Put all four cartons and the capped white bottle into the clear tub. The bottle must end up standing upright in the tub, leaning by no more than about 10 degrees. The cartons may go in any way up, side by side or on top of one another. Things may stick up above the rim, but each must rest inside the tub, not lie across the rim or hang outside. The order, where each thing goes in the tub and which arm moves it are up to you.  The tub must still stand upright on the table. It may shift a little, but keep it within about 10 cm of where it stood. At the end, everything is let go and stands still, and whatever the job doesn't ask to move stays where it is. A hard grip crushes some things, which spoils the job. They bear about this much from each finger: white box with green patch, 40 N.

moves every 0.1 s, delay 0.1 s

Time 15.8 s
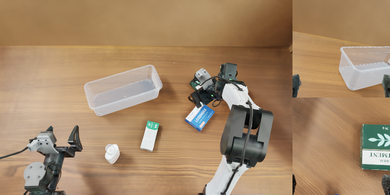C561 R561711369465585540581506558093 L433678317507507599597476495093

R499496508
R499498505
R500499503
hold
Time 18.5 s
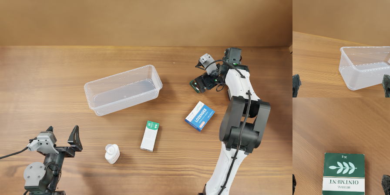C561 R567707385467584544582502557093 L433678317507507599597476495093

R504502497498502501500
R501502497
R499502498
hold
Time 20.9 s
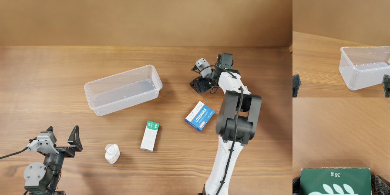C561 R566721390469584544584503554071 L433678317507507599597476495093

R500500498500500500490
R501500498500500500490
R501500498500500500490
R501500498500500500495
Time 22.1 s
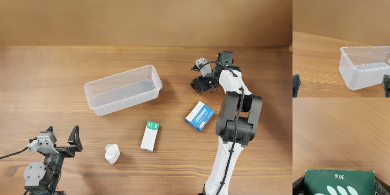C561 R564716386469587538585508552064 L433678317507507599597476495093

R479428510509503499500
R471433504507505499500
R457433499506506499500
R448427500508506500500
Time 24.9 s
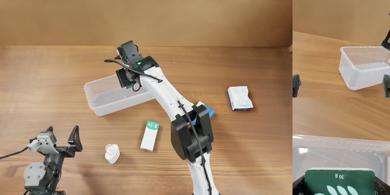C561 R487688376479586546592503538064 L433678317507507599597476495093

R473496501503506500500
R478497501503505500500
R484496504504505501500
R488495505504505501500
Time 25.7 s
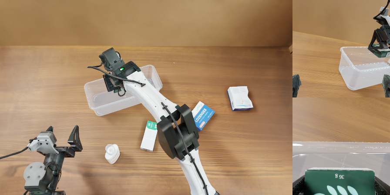C561 R475694375482587547594502533064 L433678317507507599597476495093

R491495504503503501500
R490495505503502501500
R492492505504502501500
R494489505504502501500
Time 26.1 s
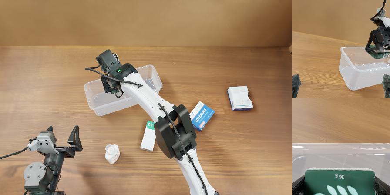C561 R473696374482587547595502532064 L433678317507507599597476495093

R496487506504502501500
R497487506504502501500
R497487506504501501500
R497488506504501501500
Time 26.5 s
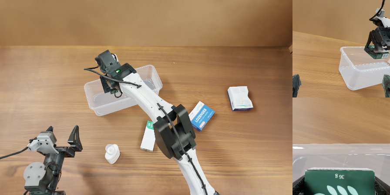C561 R472695374483586547595502531064 L433678317507507599597476495093

R498490505503501501500
R499494503
R499497501
hold
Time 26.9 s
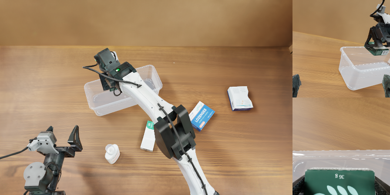C561 R472693376482585550595502531064 L433678317507507599597476495093

hold
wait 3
R501510497
R500519495500498500500
R502534493
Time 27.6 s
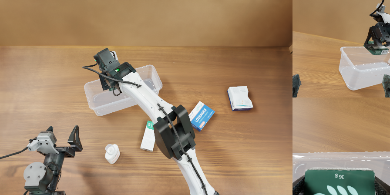C561 R471694377482584551595502531064 L433678317507507599597476495093

R504541490498498498500
R504529492
R504530492
R504535493
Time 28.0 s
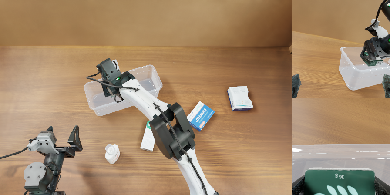C561 R471705376482584551595502531064 L433678317507507599597476495093

R505530492
R505529493497499498500
R502529497
R501528498498499498500
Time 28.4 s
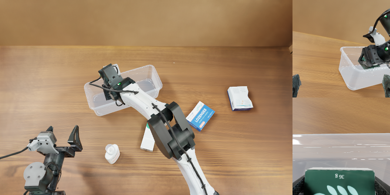C561 R471712376481583552595503531064 L433678317507507599597476495093

R503526497497499497500
R503518496498499498500
R502510497
R502506497
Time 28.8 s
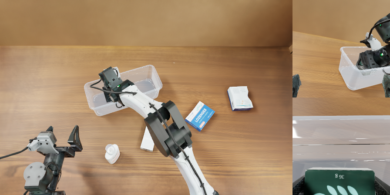C561 R471717376482584551595502531064 L433678317507507599597476495093

R503506496
R503507496499499498514
R503506496499499498510
R503506496499499498505
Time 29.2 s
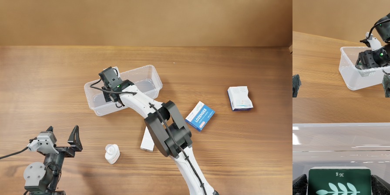C561 R471717376482584551595502531072 L433678317507507599597476495093

R503506496
R502503497
hold
R499486501501499501500
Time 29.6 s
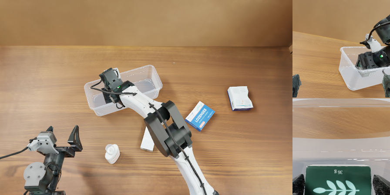C561 R471719376482584551595501531074 L433678317507507599597476495093

R497471503502499502500
R495459505504499504500
R494443507505500505500
R492427509506500506500
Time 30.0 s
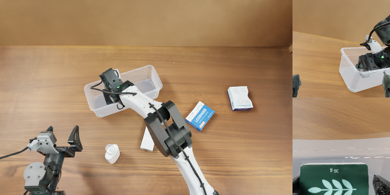C561 R473719374484586548595499532074 L433678317507507599597476495093

R491430511508500507500
R490435512509500508500
R493436508507500507500 L503493505499501501500
R496433505505500505500 L505486510497502501500
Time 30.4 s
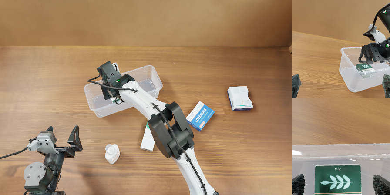C561 R472708375484586548595500532074 L433678317507507599597476495093

R495423506506500506500 L507479513496502502500
R493428508508500507500 L505472509
R505436506507501507505 L510470517501501503491
R518446501504502505505 L515474526500501504491
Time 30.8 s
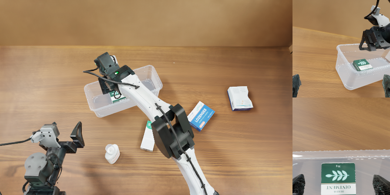C561 R472697375484586548595500532075 L436676320511515598597476493091

R528448499502503503500 L519477534497501505500
R523454501503503504500 L511482525498499504500
R531464502502503504508 L512483524500499504493
R538475499501503503508 L517484526500500504493
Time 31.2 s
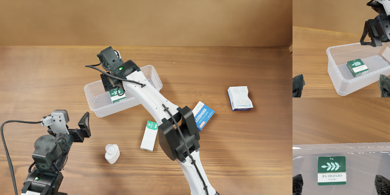C561 R477689373485586548595499531080 L443675329515522596597479490083

R546480497500503502500 L524484531499501504500
R537478499501502503500 L517487525499499503500
R535476499502502504507 L519489522500499503500
R536476498502501505507 L524488523501500503500
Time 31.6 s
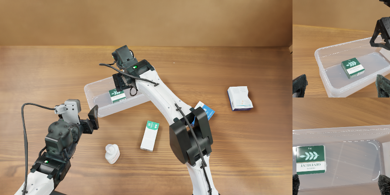C561 R490689372489588546596498527088 L451676336517529594598482488078

R542477496501502504500 L530492525499500503500
R535477499502502504500 L522492521
R535478499503501505500 L523493516500499501500
R536481497503501504500 L527496513500499501500
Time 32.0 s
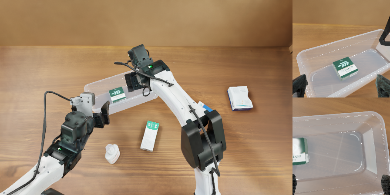C561 R504687370490588546597498524092 L461679341519535592598486485078

R543482495502501504500 L534500512499500502500
R534481498502501504500 L526498511500499501500
R534482498502501504500 L525498505500498501500
R535485496502501504500 L527499500499498501500
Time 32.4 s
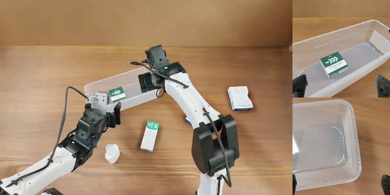C561 R515687368492589545598498521092 L470683342521540589598490482078

R541486495502501504500 L533503496498499501500
R533484497503501504500 L524502498
R532484497503500504500 L521502494499498500500
R534486496503500503500 L522503489498498501500
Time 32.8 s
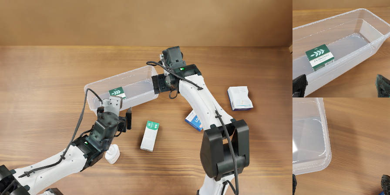C561 R528688366493590543598499519092 L480688339522545587598492480078

R541488496503501503500 L527505485497499501500
R533487498503501503500 L522502490
R532488497503500503500 L519501488499497500500
R533489496503500503500 L520503483499497501500
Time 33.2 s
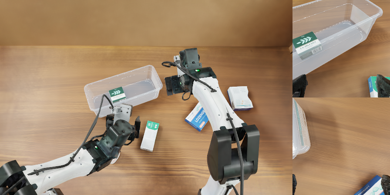C561 R540689365494590543599499516092 L487693332522551583597495477078

R540490496503501503500 L524504479498498501500
R532488498504500503500 L518501485
R531488498504500503500 L517500485500497499500
R532489497503499503500 L517502481499497500500
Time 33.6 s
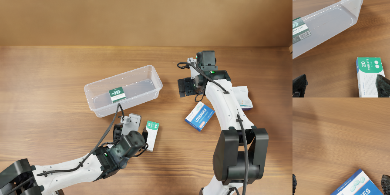C561 R552691363495591541599499513092 L493698323522556580597498475078

R539491496503500503500 L521505475498498501500
R532490497503500503500 L517501482499497499500
R531492496503500503500 L516501485500497498500
R532493497503500503500 L515503486499497498500
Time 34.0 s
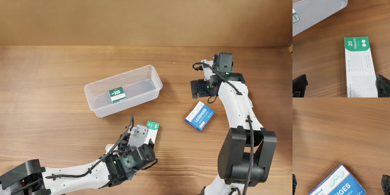C561 R564692361496591541599500511092 L498702314521561577596501473078

R539496496503501503500 L518507482498498500500
R531497497502500502500 L515503487499497499500
R530500497 L512496495502497497500
R532503498501499503500 L507491502503496496500
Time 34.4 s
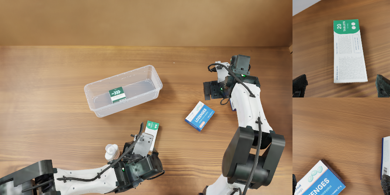C561 R577692359497591542600500508092 L501707307520565573596502472078

R539507498500501503500 L505491504503497497500
R532506500 L505491505503497498500
R531503502502500502500 L505491504503498498500
R534499505503500502500 L506491504503498498500
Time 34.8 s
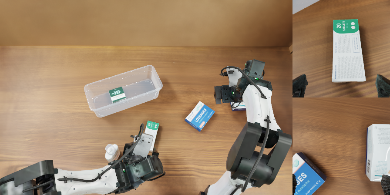C561 R588697356497592538600501506092 L501706307520564574596501473078

R539499506503501502500 L504493503503498499500
R535498506503500502500 L503496502
R527499506503500502500
R522499507504499502500
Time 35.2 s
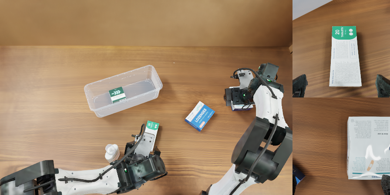C561 R598700355498593538600501503092 L503705308520562576597501475078

R519499508504500502500
R518497508504500502500
R516495509504500502500
R515494510505500501500
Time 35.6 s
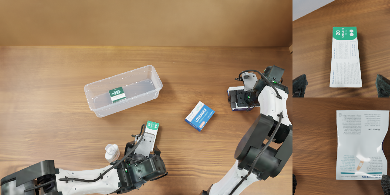C561 R603703354497593537600502503092 L503704308519562576597501475078

R513494509505500502500
R513494509504500502500
R514494509504501502500
R512494508504501501500
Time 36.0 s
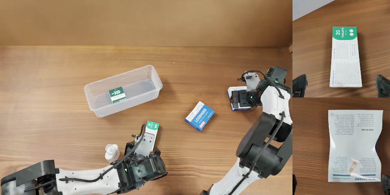C561 R606704355497593537600501503092 L503705308519562576597501475078

R509493507504501502500
R507492507504500502500
R507492507504500502500
R507491507505501502500
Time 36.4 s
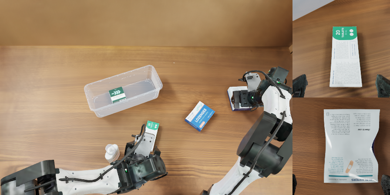C561 R607705355497593536600502503092 L503705308519562576597501475078

R506491507505501502500
R505492506504501501500
R502494505
R501497503
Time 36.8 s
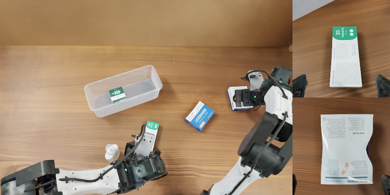C561 R608703356497592539600502503092 L503705308519562576597501475078

hold
hold
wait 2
L504505508
L507510516
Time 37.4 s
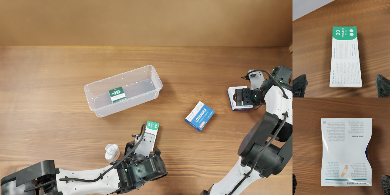C561 R609703357496591541600503503092 L503705308519562576597501475078

L511519525
L510524531
L507520523498502502500
L504520520498503503500
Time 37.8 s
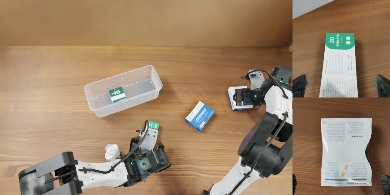C561 R609703357496591541600503503092 L507710315519561577597500477078

L506519522498503501500
L503520520
L499519513498502502500
L499511506499502501495
